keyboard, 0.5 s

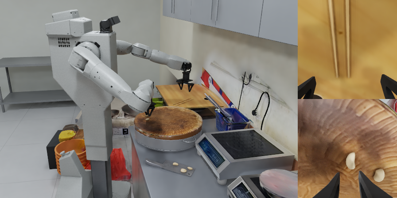R -4 763 1776, 0 100 1, -56 -1 83, 27. L 320 734 2254, -1 100 -3, -68 2 73, 89. Camera 935, 0 34 94, 100 0 0

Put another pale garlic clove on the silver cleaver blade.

R> f8 z2
